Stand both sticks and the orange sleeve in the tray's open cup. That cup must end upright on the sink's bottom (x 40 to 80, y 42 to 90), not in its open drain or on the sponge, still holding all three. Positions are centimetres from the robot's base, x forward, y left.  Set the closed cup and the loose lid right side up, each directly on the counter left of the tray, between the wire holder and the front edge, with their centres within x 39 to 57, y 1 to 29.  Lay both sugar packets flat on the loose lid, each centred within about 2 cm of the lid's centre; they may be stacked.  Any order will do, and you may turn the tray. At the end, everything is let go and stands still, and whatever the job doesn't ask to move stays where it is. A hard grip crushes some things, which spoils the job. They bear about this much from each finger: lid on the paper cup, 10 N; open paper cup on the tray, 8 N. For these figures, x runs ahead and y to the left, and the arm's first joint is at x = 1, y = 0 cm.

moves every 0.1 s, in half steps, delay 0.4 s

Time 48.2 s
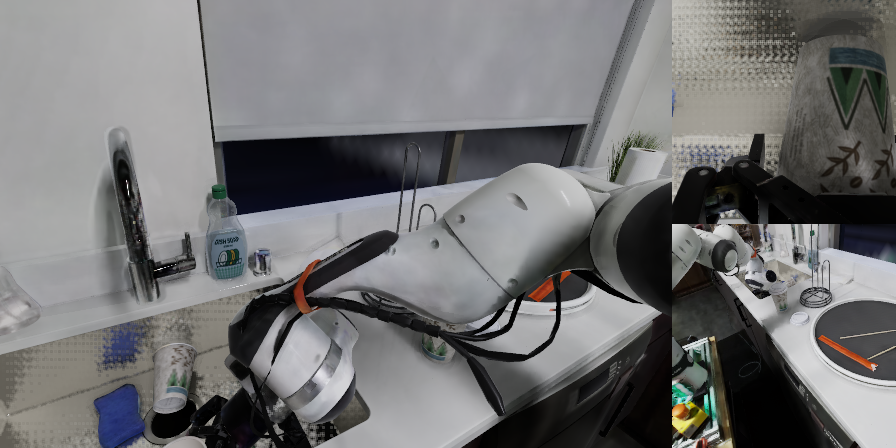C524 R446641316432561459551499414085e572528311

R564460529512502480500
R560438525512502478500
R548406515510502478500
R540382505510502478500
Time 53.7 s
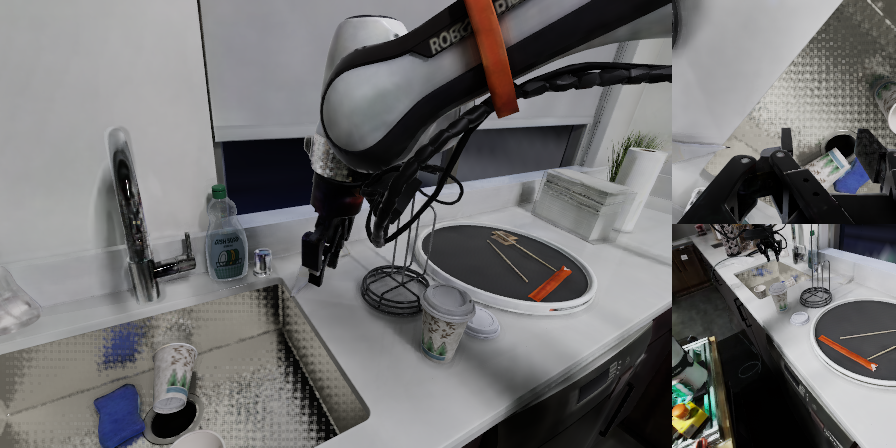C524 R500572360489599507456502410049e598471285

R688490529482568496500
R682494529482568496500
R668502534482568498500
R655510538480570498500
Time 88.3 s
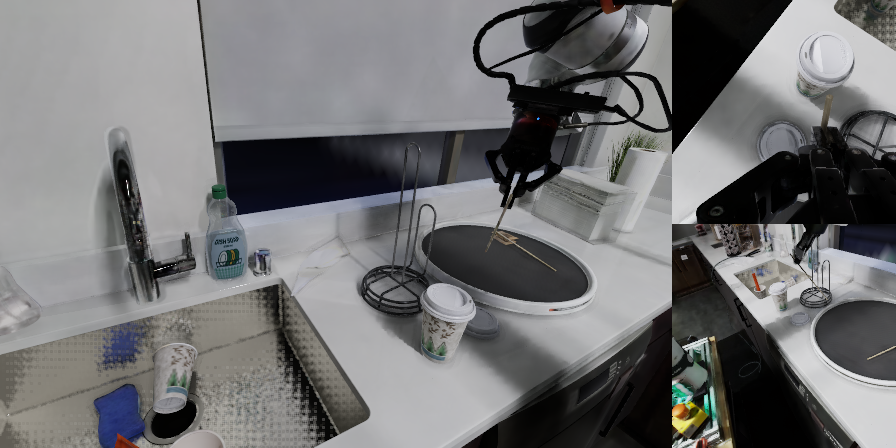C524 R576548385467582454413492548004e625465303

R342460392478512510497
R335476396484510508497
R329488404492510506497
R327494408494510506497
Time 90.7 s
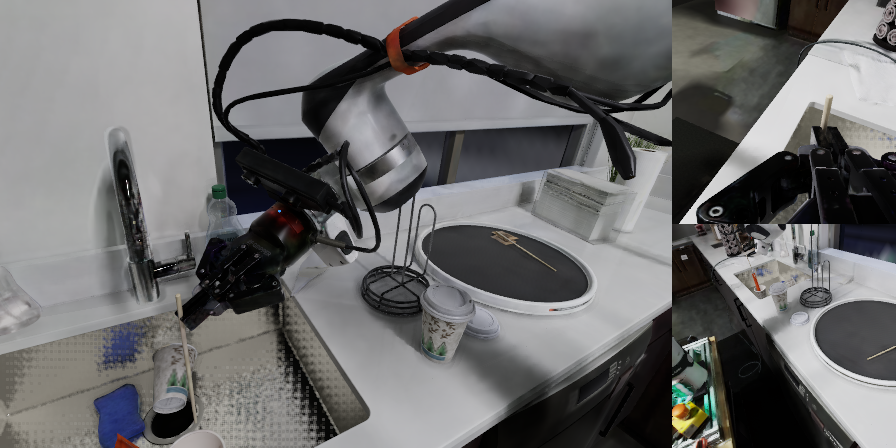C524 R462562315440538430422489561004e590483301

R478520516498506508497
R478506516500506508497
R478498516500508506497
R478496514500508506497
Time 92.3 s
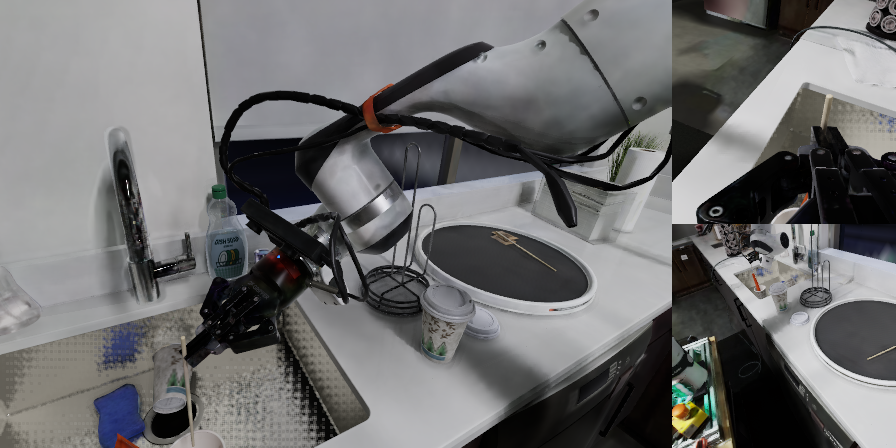C524 R459576317436535431424487564004e585491305

R502504500
R504510500
R506524500
R508538500
R508558500
R510570500
R510580498
R508582498
R506580498
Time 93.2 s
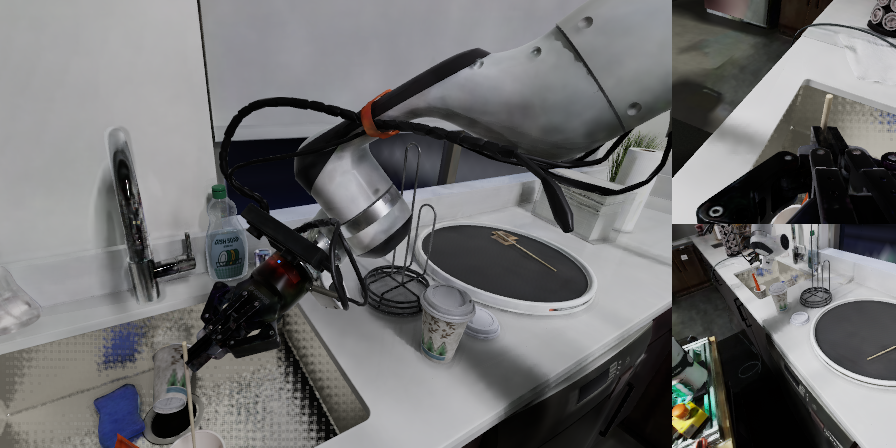C524 R459579317437536431424487563004e585492305

R502574498
R498564500
R496558502
R496548502
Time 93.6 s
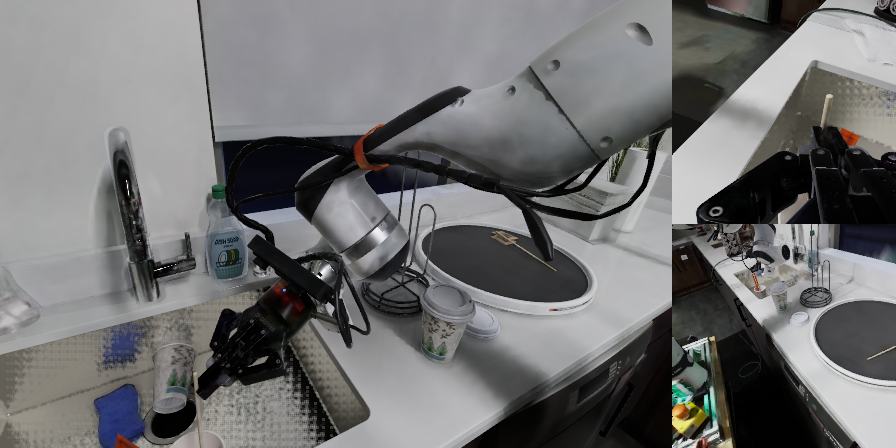C524 R461591317437536431424487563004e582497307

R494540504
R494528504
R494520504
R496510504
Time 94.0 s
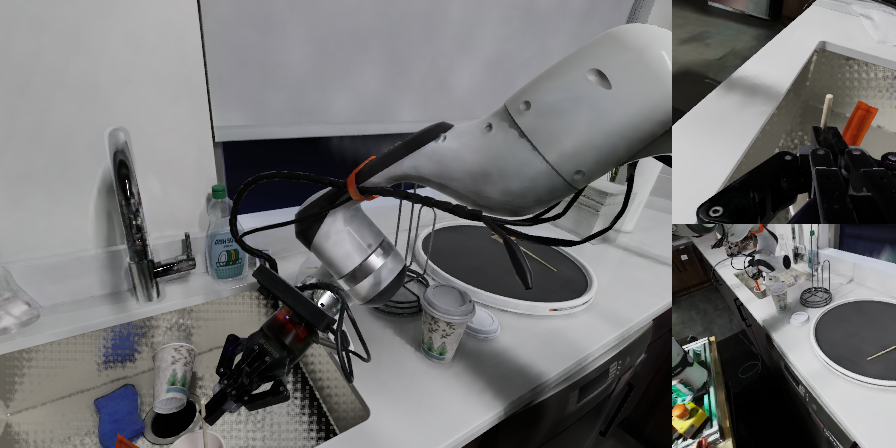C524 R462602316437536431424488563004e580502309

R496504502
R496500502502500502535
R498498502502500502535
R498498500500500502532
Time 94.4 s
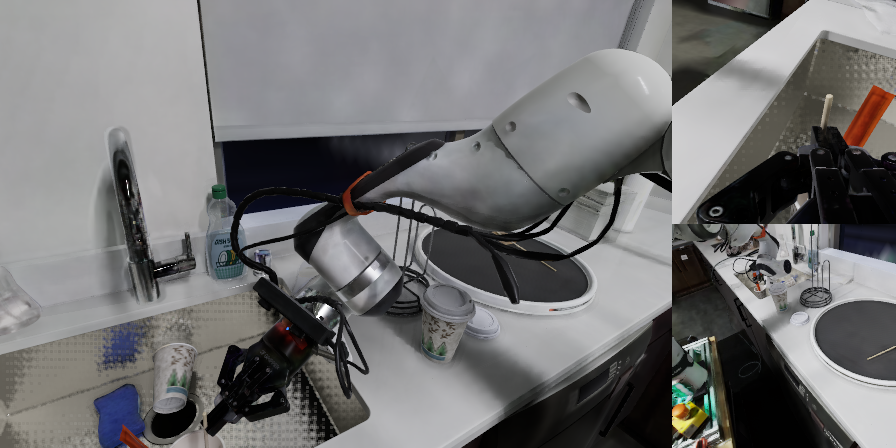C524 R462607316437536431424487563004e579505310

R500500500500500500524
R506492508500500500516
R514484516500500500507
R526466528
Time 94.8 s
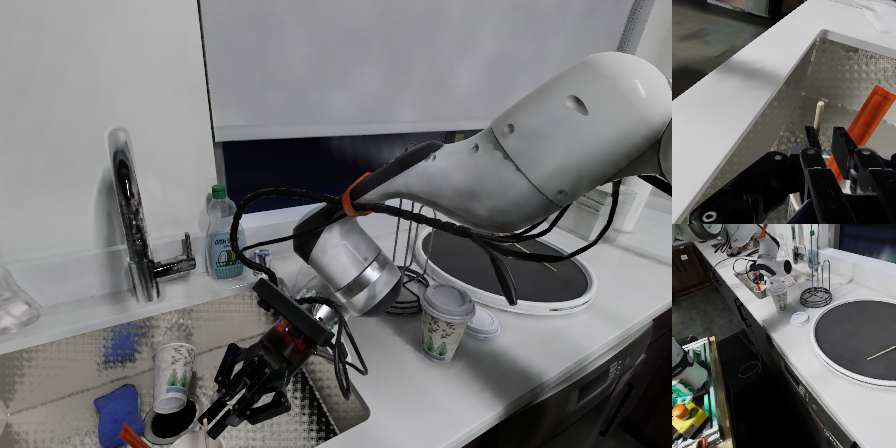C524 R462607317437536431424487563019e579506310

R541450537
R549434543504498494500
R557426541508496488500
R557422541518496470500
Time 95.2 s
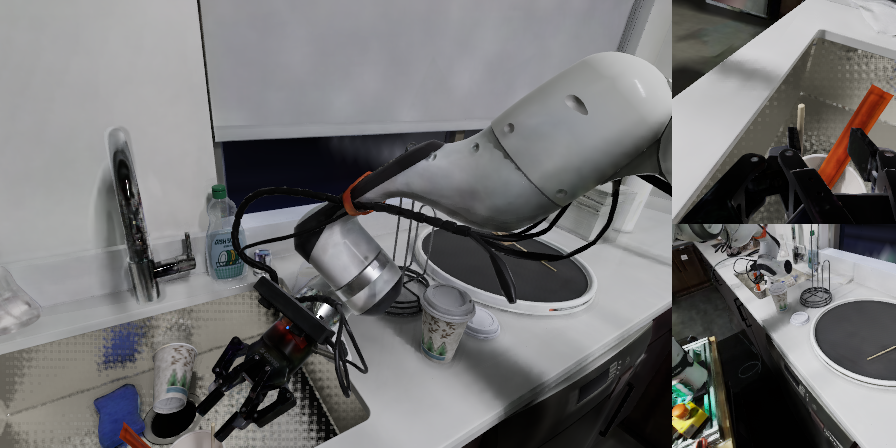C524 R462606318436536432424486564039e579506311

R555420541527498456500
R549420543535502446500
R541422545541504441500
R537426547545506439500
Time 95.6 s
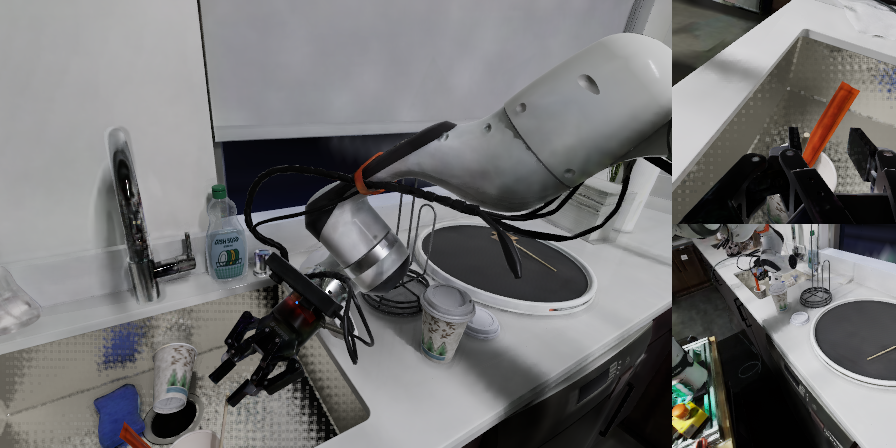C524 R464600327435539434425484565038e582502312

R535430554545508439500
R529444550539508447500
R525456546531508458500
R522476530520506470500
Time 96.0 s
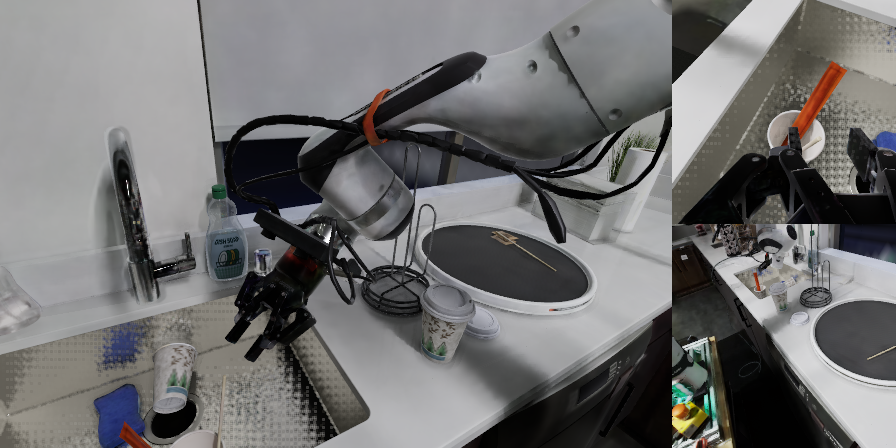C524 R469589336448563443422491562038e585493306

R522492518510504480500
R524500508504502486500
R524502506500500488500
R522502502500500490500
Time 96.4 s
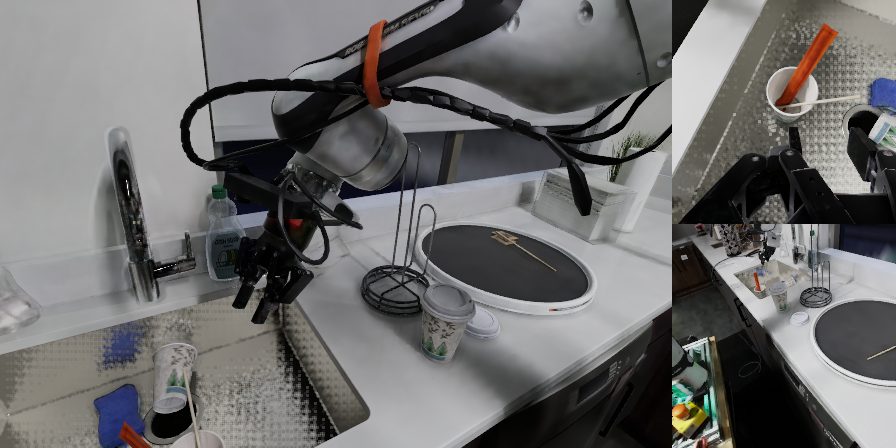C524 R470580343462583459422496563038e585488300

R520502500500500490500
R516500500500500492500
R510498498
R504498498
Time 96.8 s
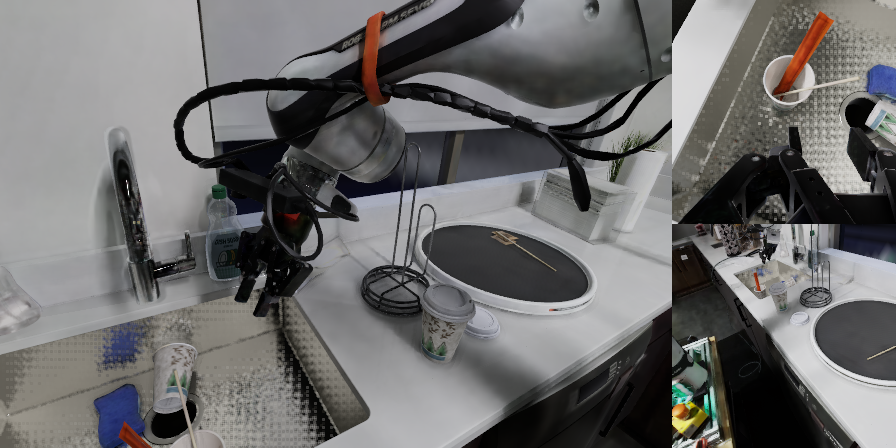C524 R471579344465585462423497564038e584488299

hold
hold
hold
hold
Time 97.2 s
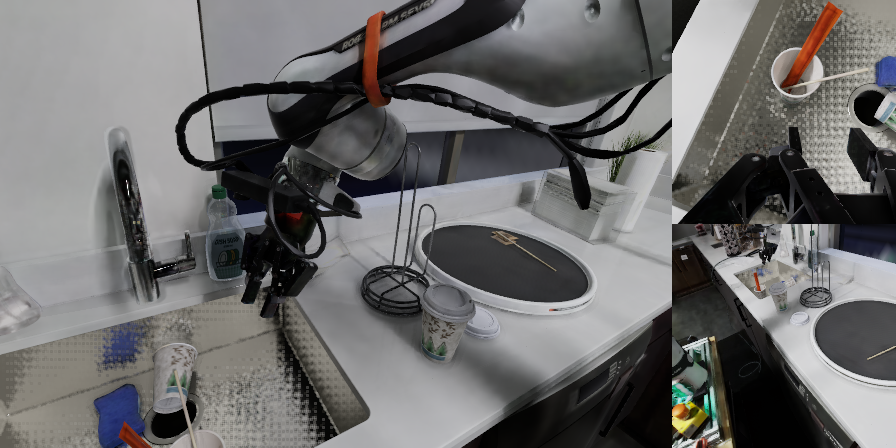C524 R473580344468587462423500564038e584488298

R512488502500496500492
R524478502500490500492
R554454505502478500495
R580430507502468500500
R612402512502458502500
R636382516502450504500
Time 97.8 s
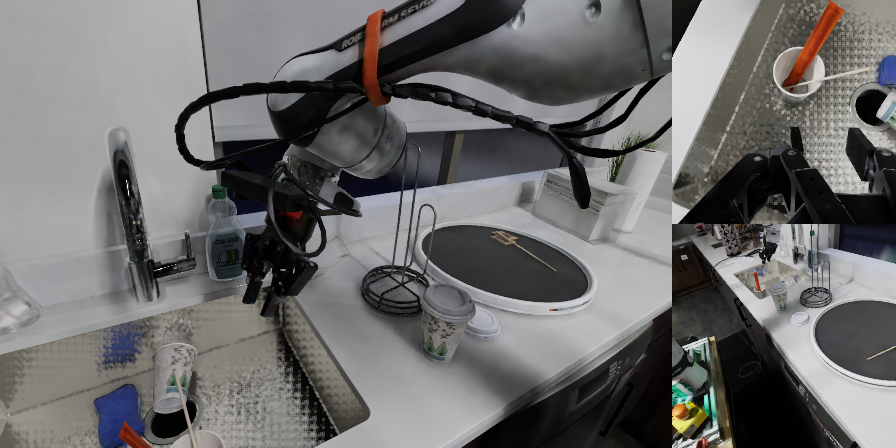C524 R474579344469587461423501563033e585487298

R652384524502448504500
R660396528500450504500
R665420536500454506500
R667440544498458506500
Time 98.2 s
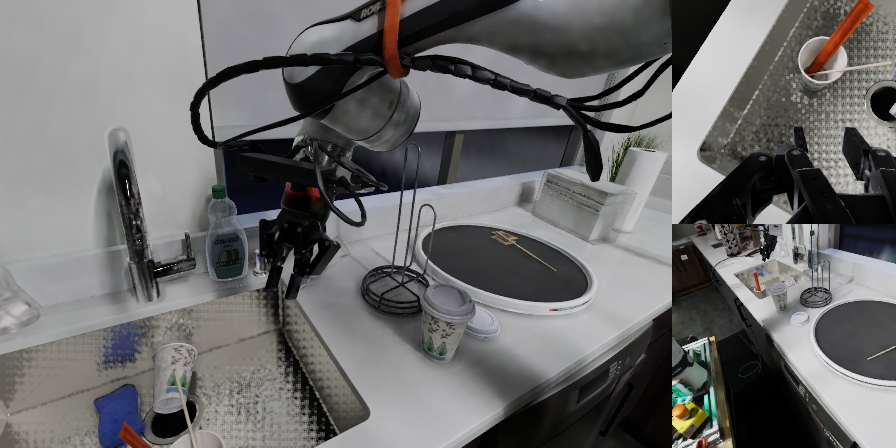C524 R484571347478589459414502551031e588484299

R669454552498460506500
R669460556498462506500
R665462558498464506500
R663462558498464508500
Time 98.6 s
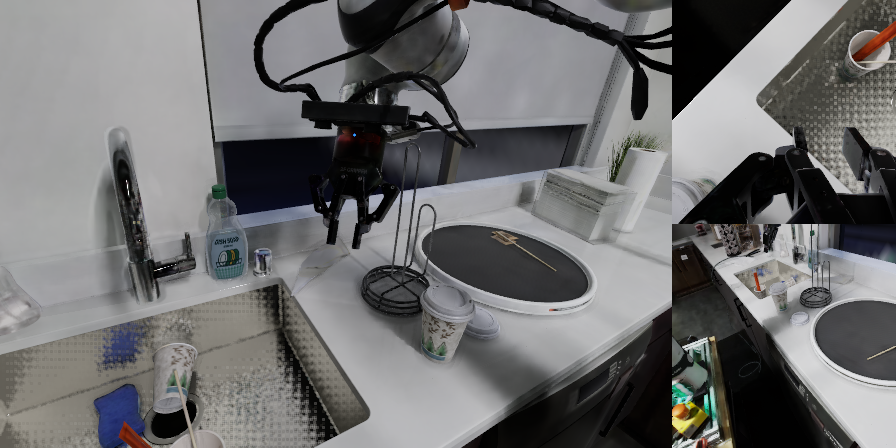C524 R507555355489589457404503529031e598476300

R659468560500464508500
R655474562502464508500
R647494568508466508500
R639512574512468510500
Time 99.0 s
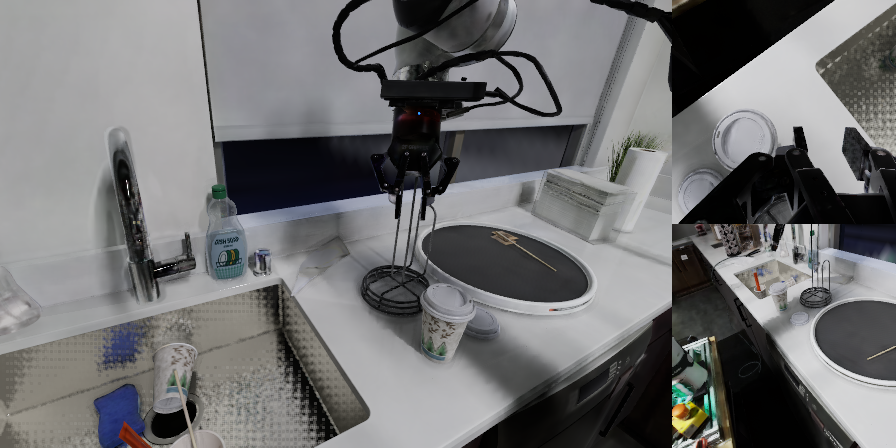C524 R533548366497589455401504513031e606473303

R633538580516470510500
R627560588522472512500
R623574594526474514500
R621580594528474514500
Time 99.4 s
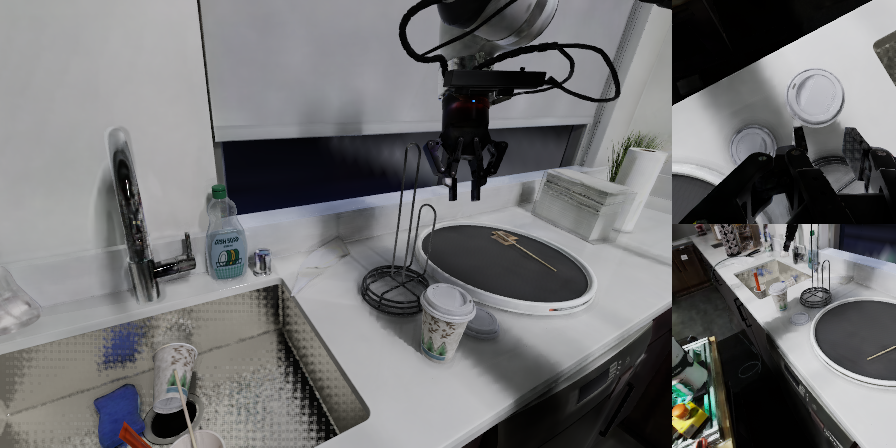C524 R558544379504590458400503498031e612471305

R619580592530474514500
R619578590532474514500
R619574586534476514500
R619572582534478516500
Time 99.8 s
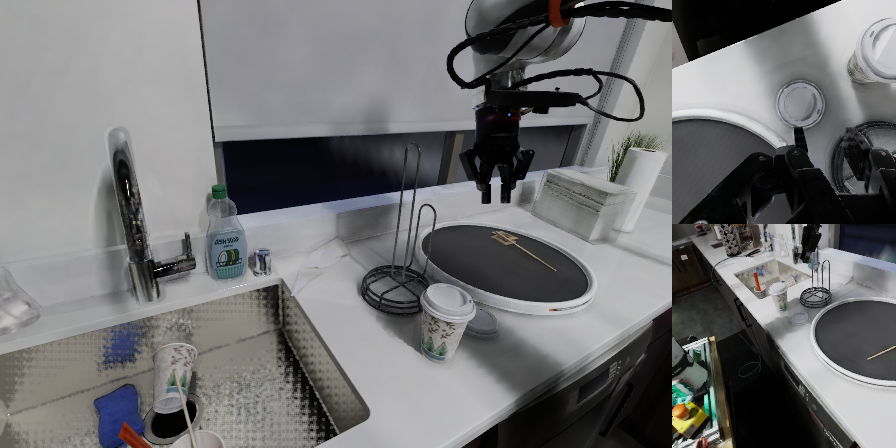C524 R579552395507594467401503488031e617470307

R621570576536480515500
R621570572538480517500
R619570570538480517500
R615570568540482519500
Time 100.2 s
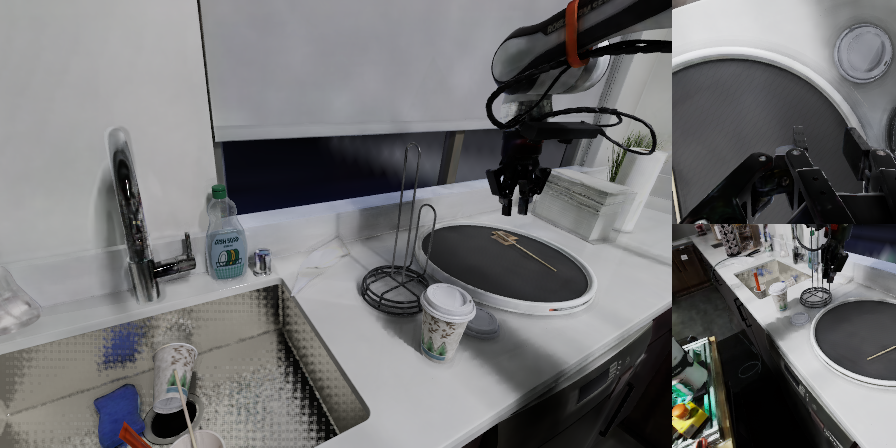C524 R599564412506598483402503479031e621470309

R611568568540482519500
R611572572540484517500
R595576567538486515500
R579582561536488513500
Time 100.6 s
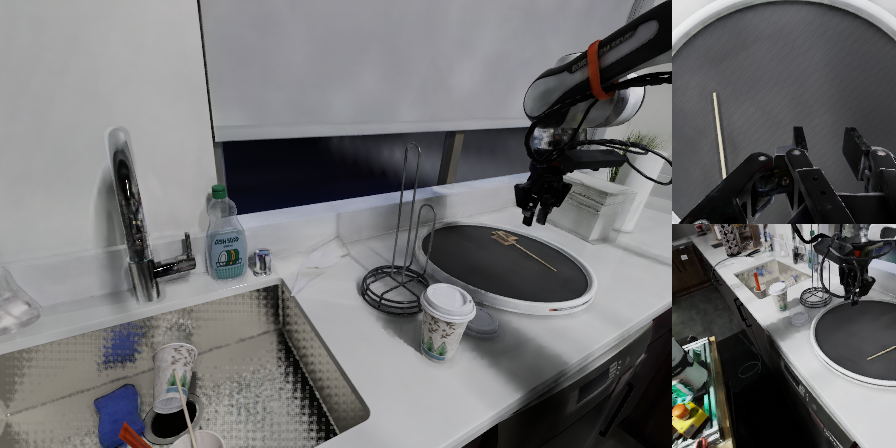C524 R620574425502600500404502473031e625470312

R549586547532490510500
R526588534528490508500
R506580522524492506500
R498572514520494504500
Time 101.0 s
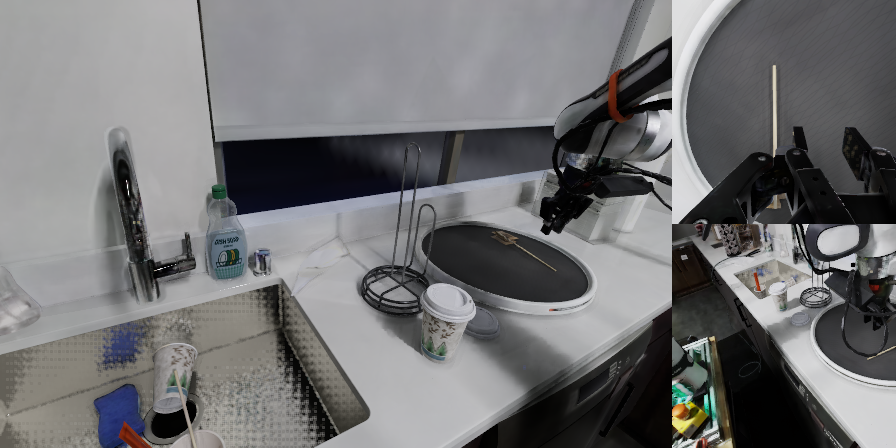C524 R639584436493598518405499469031e630472316

R496552510518496502500
R498538506514496502500
R500520502512496500500
R504508500510498500500
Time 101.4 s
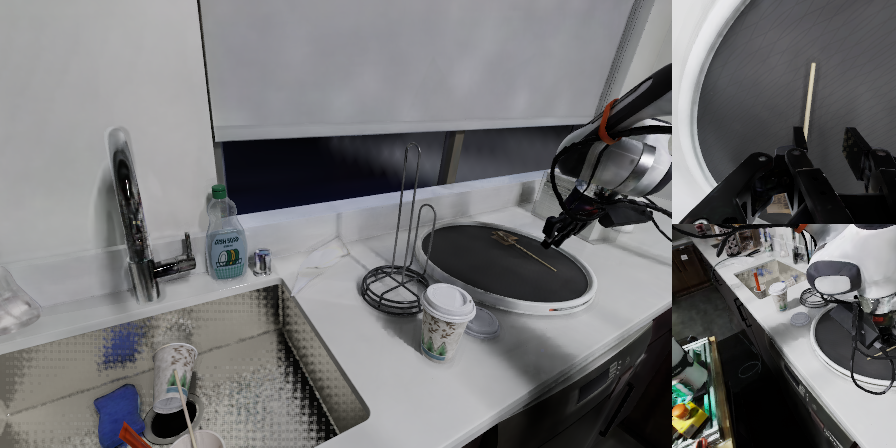C524 R644596441488595528406498466031e632477323

R504500500508498498500
R504500498508498498500
R502500498508498498500
R502500498508498498500
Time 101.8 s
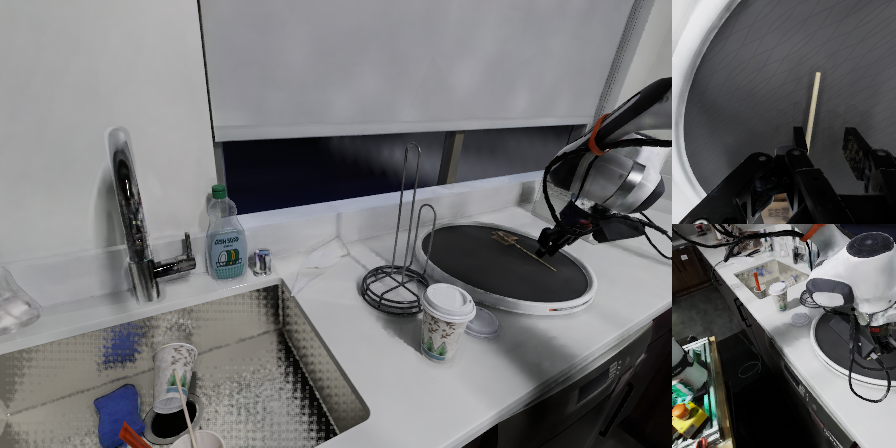C524 R643602442487594532406498465031e633479326

R502500496506498500500
R502500494
R502496494
R500494494
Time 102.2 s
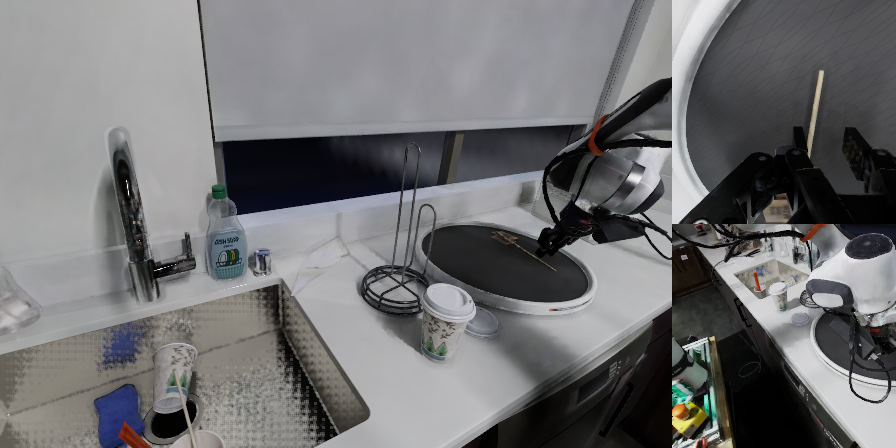C524 R643602442487593533406499465031e633479326

R498492496
R496492496
R498494498
hold
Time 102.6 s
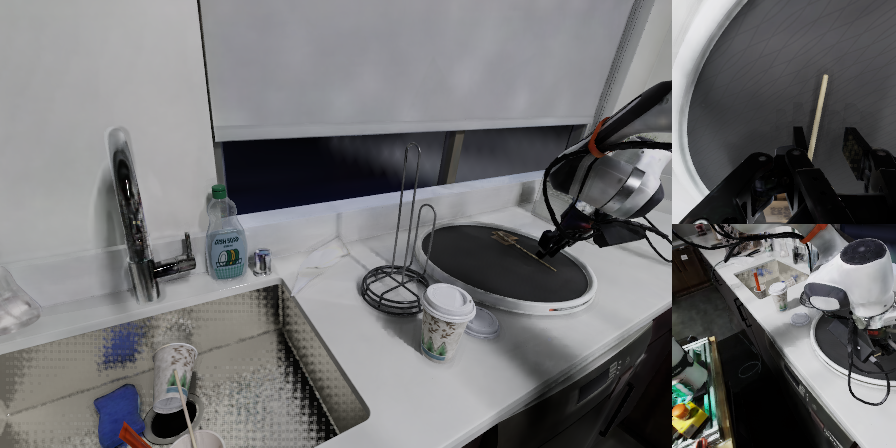C524 R644603442487593535406500465031e634479326

hold
hold
hold
hold
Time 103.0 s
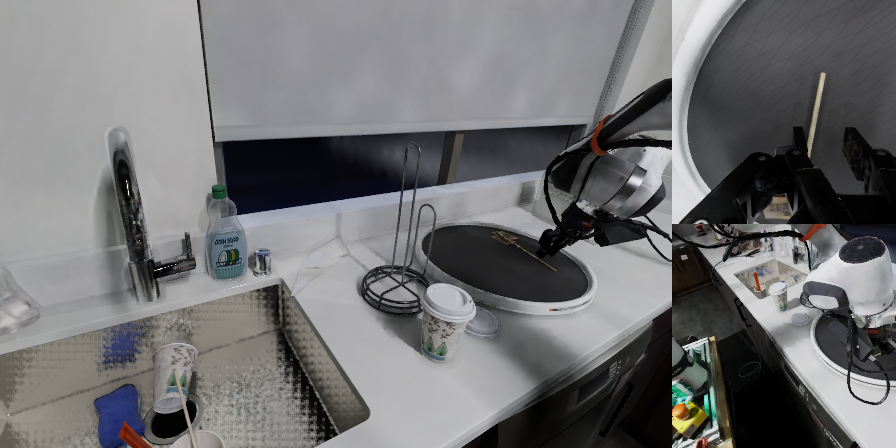C524 R644602442487593535407500464031e634479325

hold
R500506504
R500512506498502500500
R500520510498504500500
R500528514498506500500
R500534516500508500500
R500538518500506500500
R502538520500506498500
R502536522
R504530524
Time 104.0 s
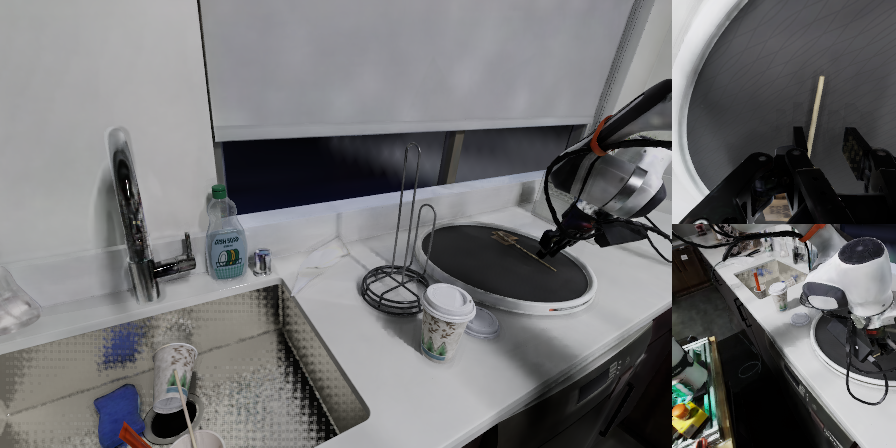C524 R644603441486593535406500465031e634479325

R502526526
R502520526
R504514526
R504510526504502498469
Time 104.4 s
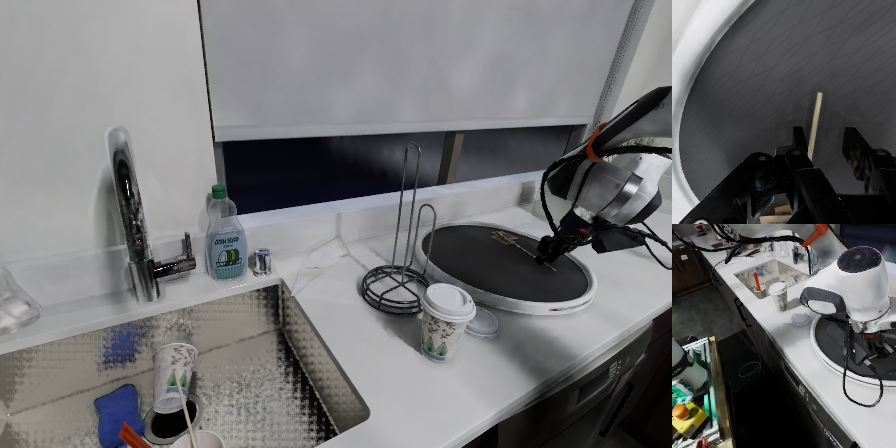C524 R643607440487593534406499466031e633480327

R504508524502502498469
R502508520502502498472
R500508516502502500481
R500510514500502500490
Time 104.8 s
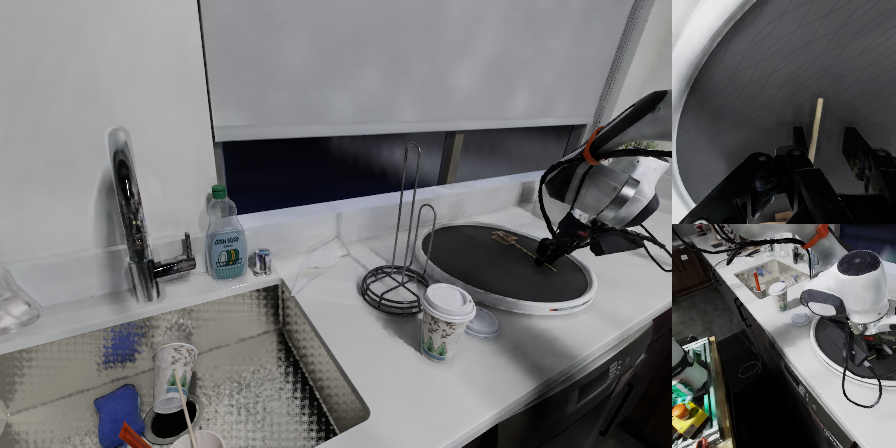C524 R643608441487593534406499467030e633481328

R502510514
R502504514
R502498514
R500482512
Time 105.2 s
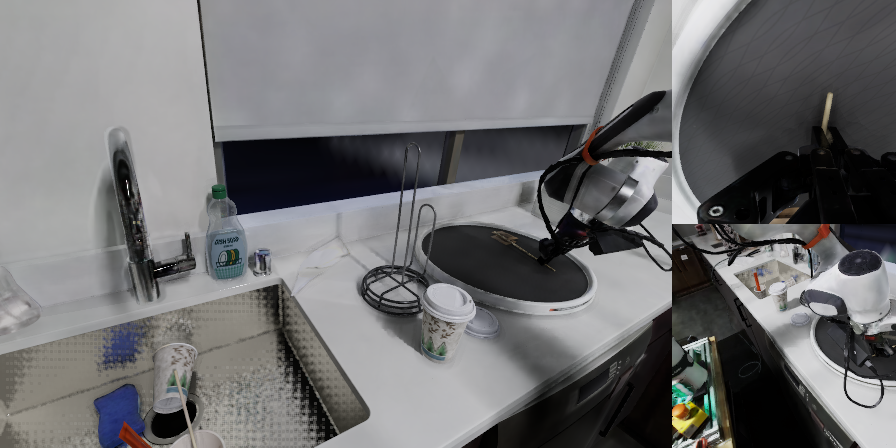C524 R644608442487593535406499467003e633482328

R500466510
R502444506
R502424500
R498420492
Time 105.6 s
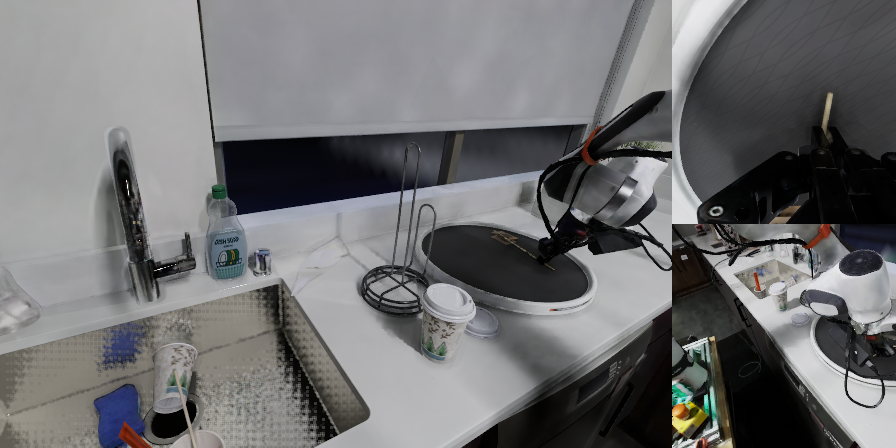C524 R644608443487593536406500467003e633482328

R496426486
R494450482
R496474480494500500498
R498492478494500498498
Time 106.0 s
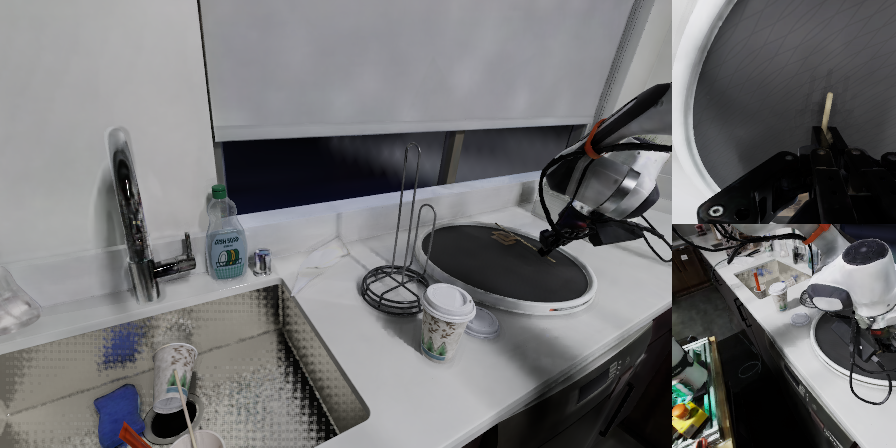C524 R644602445488592537405501468003e634480327

R500500476492500498498
R500500476492500498498
R500498478494500498498
R498496482
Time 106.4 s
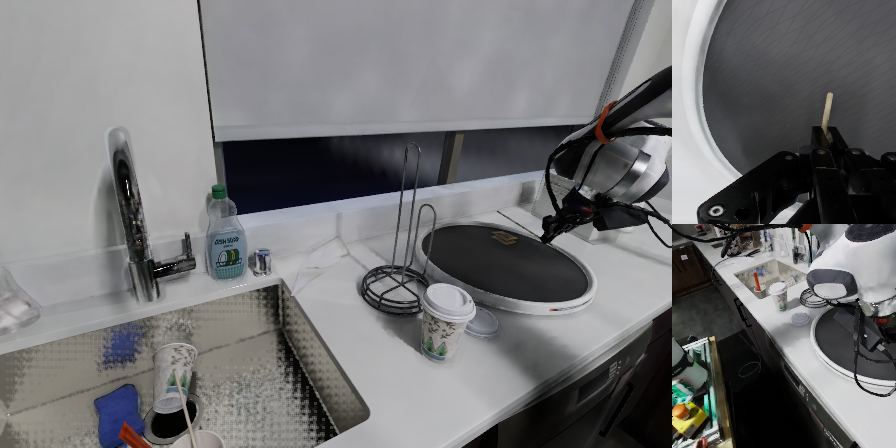C524 R644594447487591538405500468003e634477324

R498494486
R498494490
R500496494
hold
